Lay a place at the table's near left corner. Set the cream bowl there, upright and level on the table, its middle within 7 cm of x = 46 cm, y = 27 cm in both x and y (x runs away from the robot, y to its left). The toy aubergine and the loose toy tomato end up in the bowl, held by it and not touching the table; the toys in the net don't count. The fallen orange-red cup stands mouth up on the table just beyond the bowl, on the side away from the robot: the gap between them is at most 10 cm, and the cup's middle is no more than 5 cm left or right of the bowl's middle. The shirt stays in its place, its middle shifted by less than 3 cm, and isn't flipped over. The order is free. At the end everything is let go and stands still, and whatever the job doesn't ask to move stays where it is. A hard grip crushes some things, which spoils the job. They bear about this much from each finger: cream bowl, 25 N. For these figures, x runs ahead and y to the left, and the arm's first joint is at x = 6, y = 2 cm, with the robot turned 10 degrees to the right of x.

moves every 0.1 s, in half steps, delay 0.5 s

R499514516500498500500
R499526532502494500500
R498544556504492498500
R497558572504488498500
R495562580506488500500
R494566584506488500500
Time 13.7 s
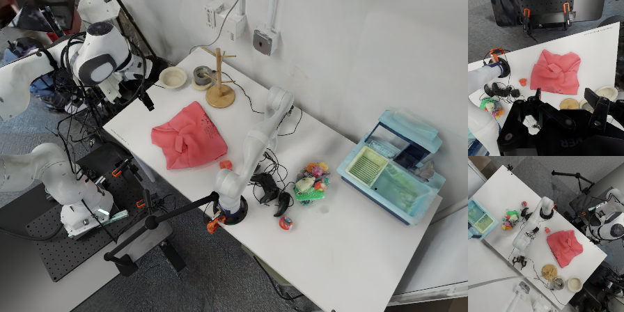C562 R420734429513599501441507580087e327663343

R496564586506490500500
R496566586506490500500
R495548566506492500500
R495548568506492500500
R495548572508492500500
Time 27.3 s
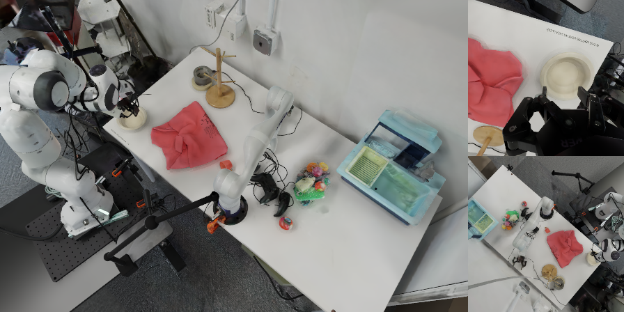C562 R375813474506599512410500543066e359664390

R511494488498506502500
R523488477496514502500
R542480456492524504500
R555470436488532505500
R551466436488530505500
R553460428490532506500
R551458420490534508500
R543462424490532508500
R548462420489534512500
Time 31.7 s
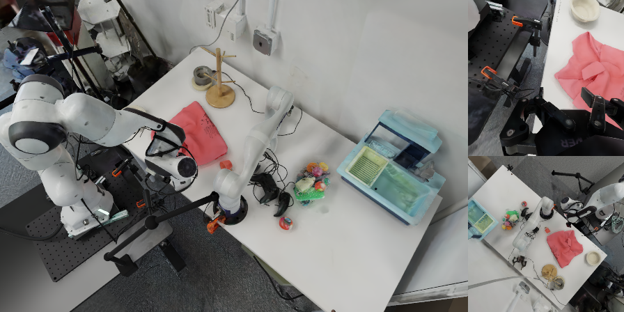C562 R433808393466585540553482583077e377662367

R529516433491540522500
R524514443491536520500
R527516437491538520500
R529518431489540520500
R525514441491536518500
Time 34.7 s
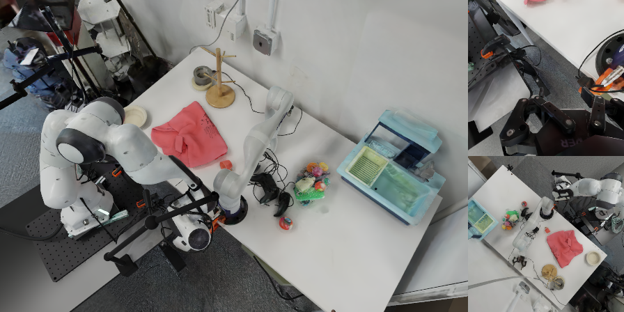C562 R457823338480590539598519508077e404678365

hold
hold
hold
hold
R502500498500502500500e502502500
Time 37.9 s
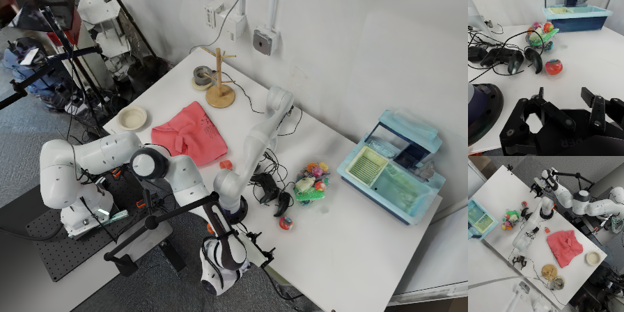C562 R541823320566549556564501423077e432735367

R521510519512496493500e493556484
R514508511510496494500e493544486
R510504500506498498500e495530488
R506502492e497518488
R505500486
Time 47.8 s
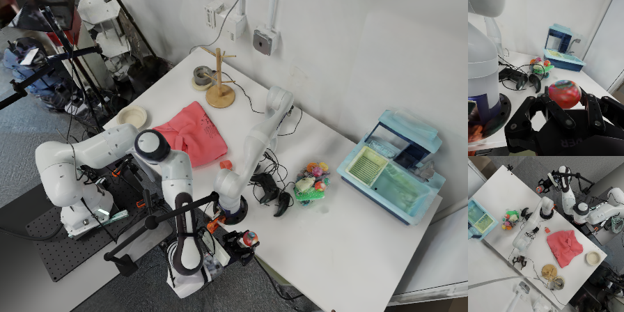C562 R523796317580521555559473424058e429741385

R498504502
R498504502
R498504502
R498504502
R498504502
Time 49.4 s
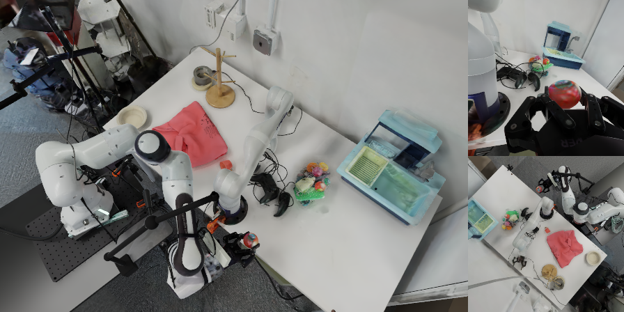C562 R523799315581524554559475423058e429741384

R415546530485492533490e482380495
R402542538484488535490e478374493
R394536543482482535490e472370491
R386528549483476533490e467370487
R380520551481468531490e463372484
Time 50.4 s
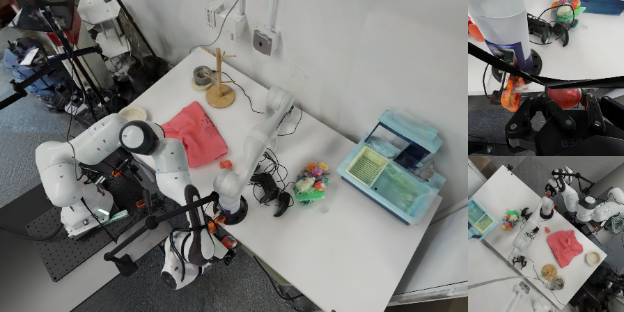C562 R498823318555568549572492431058e426718384

R409482528485456511490e451408476
R419480521488458507490e453418476
R431480517490464506490e457430478
R443482514492470504490e463442480
R455486512496476502490e471454483
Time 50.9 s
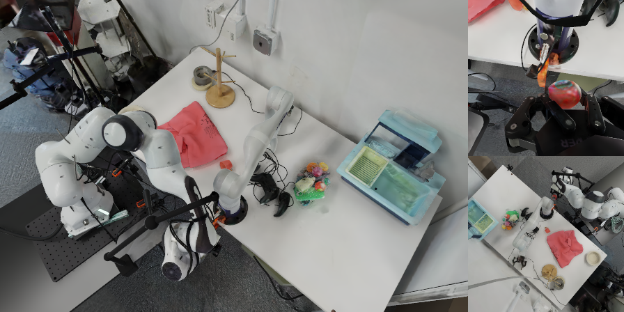C562 R478827323528583548587499451058e421703382

R467488513498484500490e477466487
R474492511500488500490
R476494509500492500490
R476496507500492500490
R476496507500492500490
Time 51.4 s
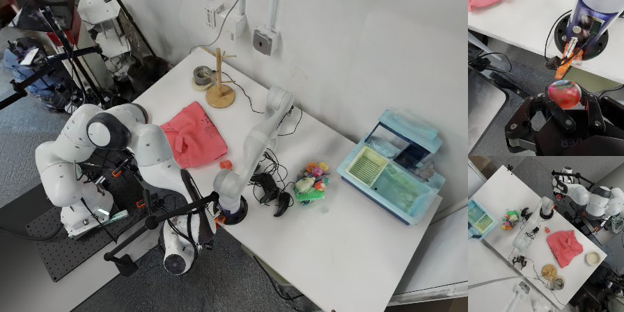C562 R468825325513588545595501470058e415693379

R482494507
R490494506
R496494504
hold
hold
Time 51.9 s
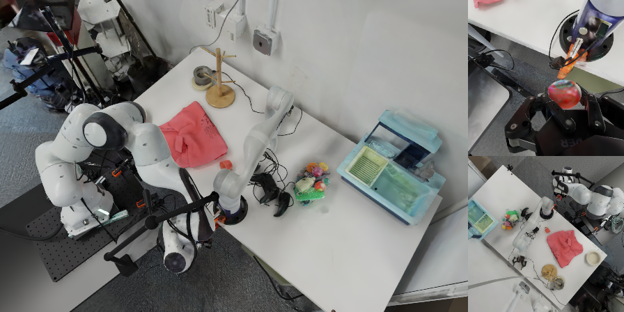C562 R466825326511589544597501474058e414691378

hold
R500504498
R500504498
R500504498
R500504496
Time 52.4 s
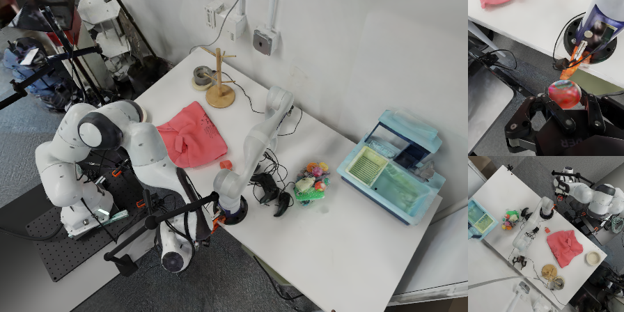C562 R464824327511589545597501476058e412689377

R500504496
R500504496
R500504496
R500504496
R500504496
R500504498
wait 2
R504500500
R506498500
R506498500
R493498520502496502490
R480500537504492502490
R463500562508486504490
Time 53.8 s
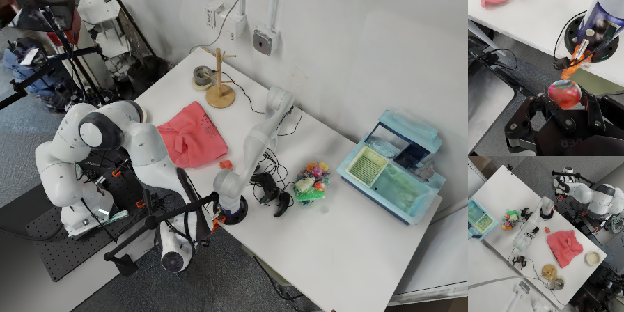C562 R464824326510589545597501476058e412689378

R448498582510482506490
R438494595512480507490
R451488576510486504490
R451482578512484503490
R449478580514484503490
R442478588516482503490
R449478578514484503490
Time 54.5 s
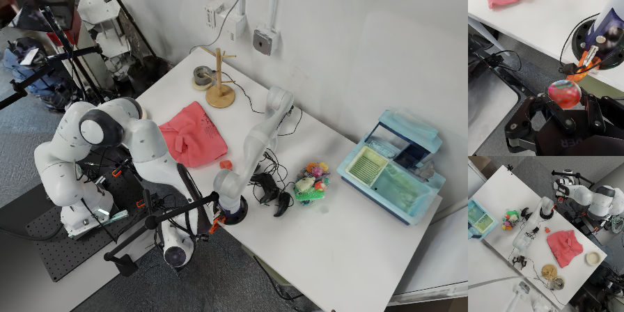C562 R460826334504589546598505483058e411689381

R446478582514484503490
R444478588516482503490
R440476593516480503490
R449478580514484503490
R446478582516482503490
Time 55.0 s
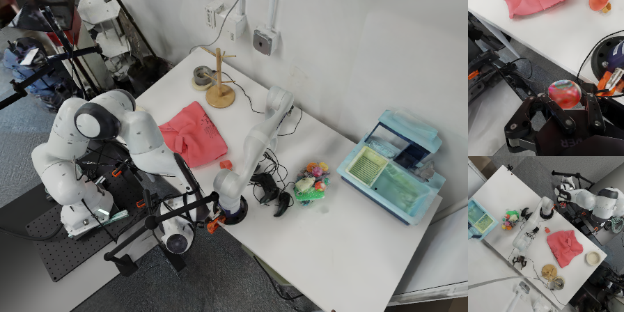C562 R453826347496587550599508493058e407686386

R444478584516482503490
R438478591516480505490
R447478578514484503490
R445478580514482503490
R442478582516482505490
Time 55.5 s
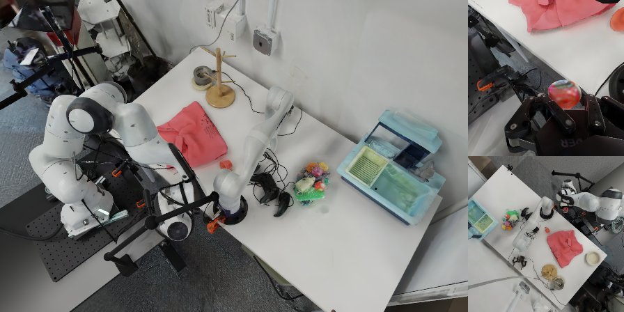C562 R446825360488584553599511504058e401682388

R436478589516480505490
R445480574514484505490
R443478576514482503490
R441478578514482503490
R436476585514480505490
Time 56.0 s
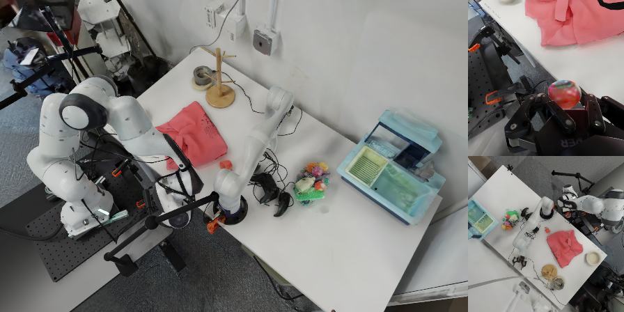C562 R439824372481581555598513515058e396679390

R445478572512482505490
R443478572512482505490
R441478574512482505490
R434478581512480505490
R443478566510484504490
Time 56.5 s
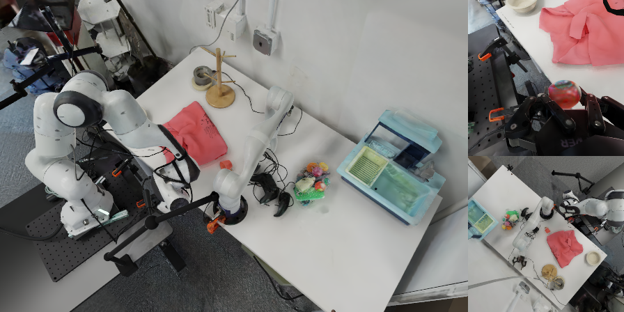C562 R431823386473577557595514527058e392676392

R441478568510484502490
R441478570510484502490
R437478577510482504490
R447480564508486502490
R445480566506484502490
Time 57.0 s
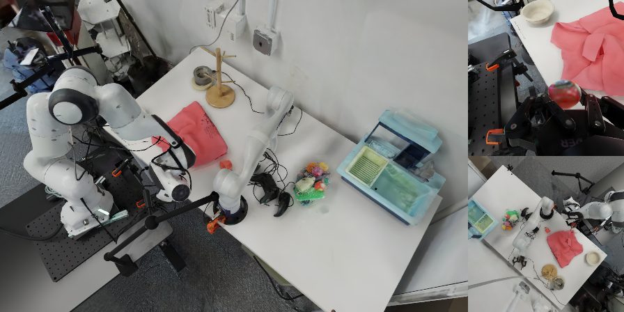C562 R423822400464574557591514539058e387674393

R445480570506486502490
R439478577508484502490
R449482564506488502490
R447482566506490502490
R447482570506490502490
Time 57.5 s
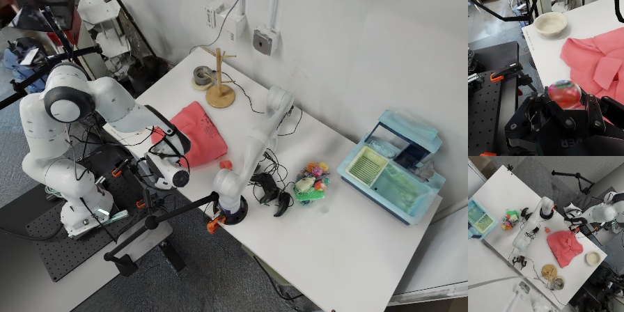C562 R414820412455570556585514551058e382672394

R445480580506488502490
R453482568504492502490
R455482572504492500490
R455482576504490500490
R450482582506488500490
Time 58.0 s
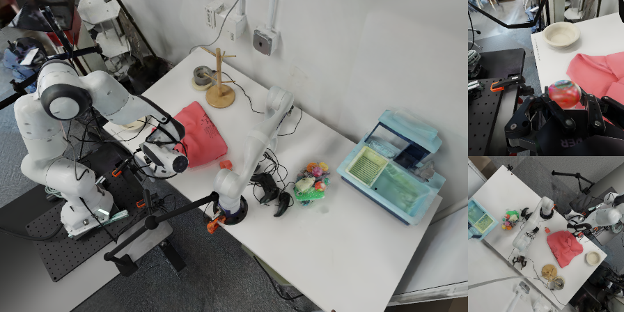C562 R405818425447567551577512563058e378671395

R459484568504492500490
R457486570504492500490
R455486572504492500490
R449484580506490498490
R457486566504492498490
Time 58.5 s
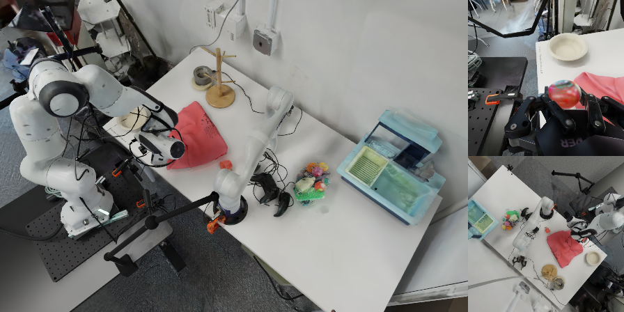C562 R396817436442566548570510571058e374670396

R455486570504492498490
R453486572504492498490
R450484580504492498490
R459488566502494500490
R457496568502494498490
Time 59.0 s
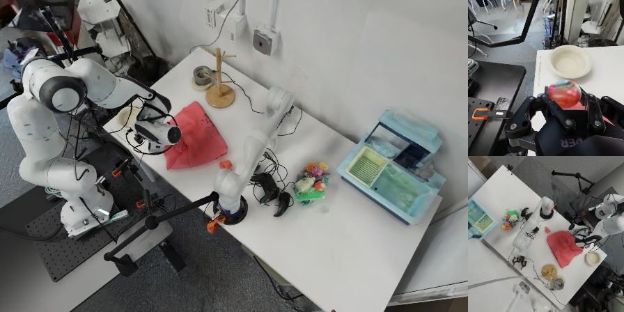C562 R388816449438565544562507578058e370670399

R455504570504494498490
R451510574504492498490
R451540566502494498490
R458566556500496500490
R472568537
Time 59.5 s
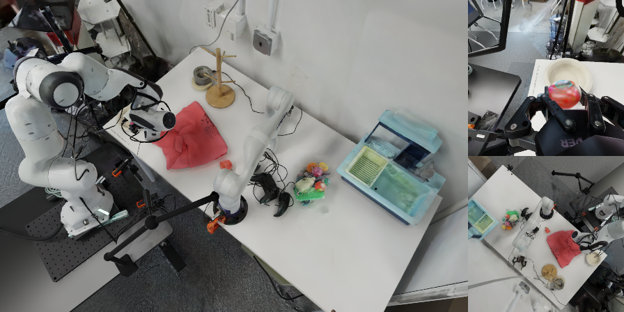C562 R379814463435565539554503584058e366671402

R483580525
R489584520
R493576516
R497568512
R502546510
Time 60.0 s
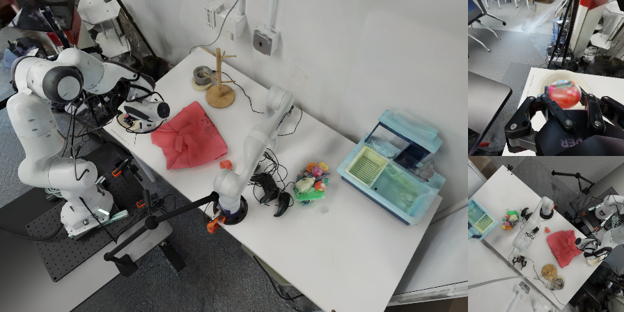C562 R370818474433564537550501587058e363675408

R504524510
R504508510
R502498510506502502490
R502496508506502502514
R500496506506502502513
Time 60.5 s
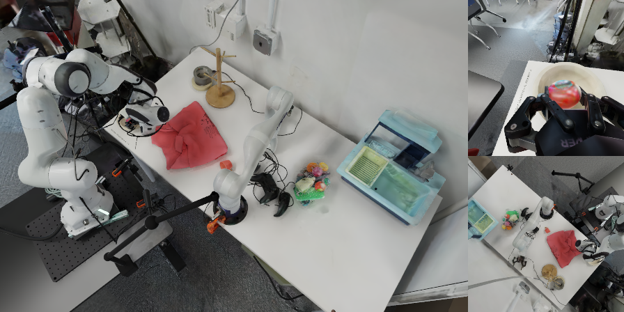C562 R368831475434566536549502587058e363683417

R500496504504502502513
R498498502502502502507
R496498500
R496498500
R496500498
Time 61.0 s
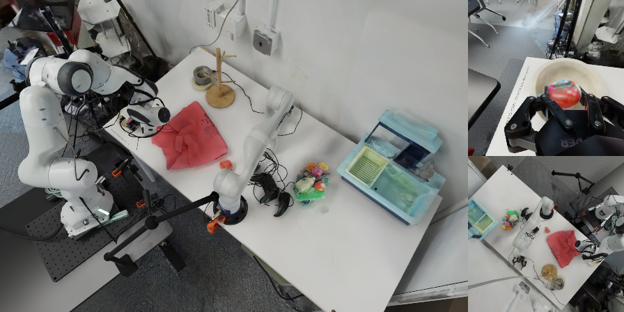C562 R368832476434566537549501587064e363685419

hold
hold
hold
hold
R500480498
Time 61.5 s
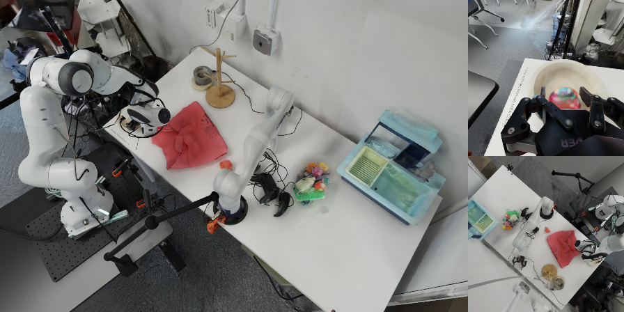C562 R368832477434565538550501587071e364684418

R500462498
R504426494
R509392488
R515382479
R517384473
R509416472
R501448474
R493474478494498502500
R493490480492498500500
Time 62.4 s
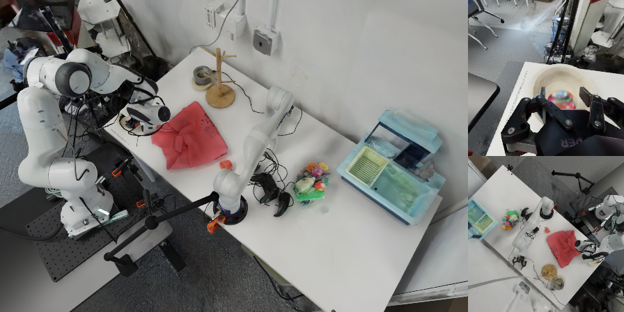C562 R369826478434564539550499587071e364681415

R497494488494498500500
R500494496
R502496500
R504498502
R504500502
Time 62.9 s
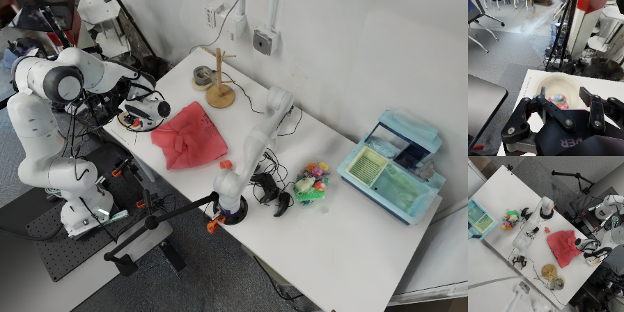C562 R371814475433563540550499586071e363673406

hold
hold
hold
R513504483500504502500
R524506465498508504500
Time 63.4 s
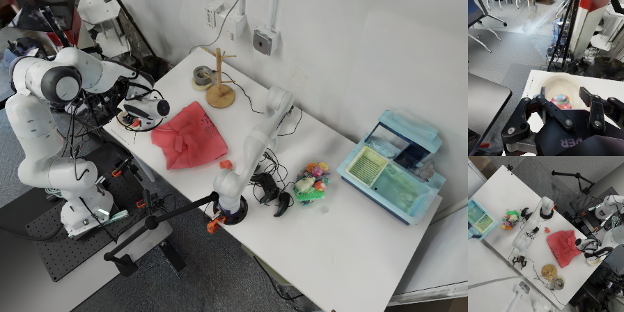C562 R371813474433564538550501587071e363673405

R539508442498512508500
R547508426499514512500
R550504418501514514500
R535500441503510512500
R535500441505510512500
R533502439506510510500
R539504430505512512500
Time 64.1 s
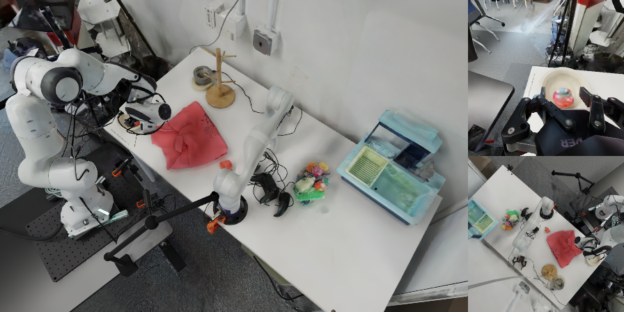C562 R375815468434564539554504584071e365672404

R535504441506510510500
R539506438506512510500
R543510434504514508500
R547512426504516510500
R539512440504512508500
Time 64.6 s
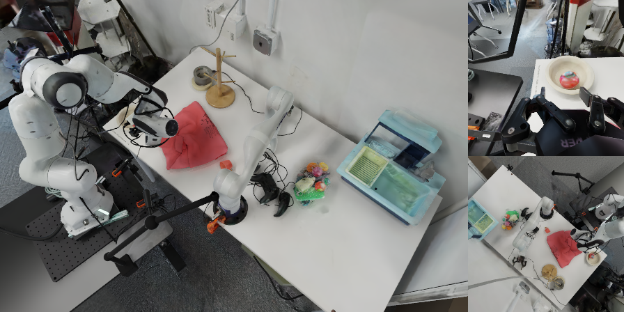C562 R383816455434561544561509579071e370672402

R541512438506514508500
R543512434504516506500
R547514426504516506500
R539510440504514506500
R541510436504514506500
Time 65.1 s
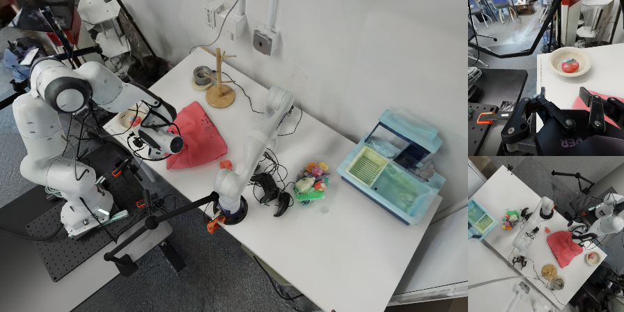C562 R390816443436558550568512572071e375673400

R543512432504516506500
R549512424504518504500
R541512438504514504500
R543510434504514502493
R543512432502516502493
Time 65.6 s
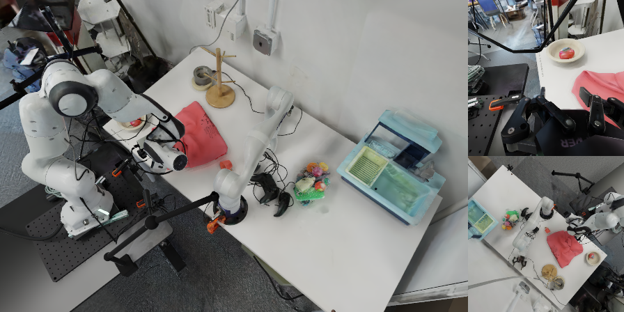C562 R398818431440557556575516564071e381674398

R549512424502518502494
R543510438502514502500
R545510434502514502500
R549510430502514502500
R555512422500516502500
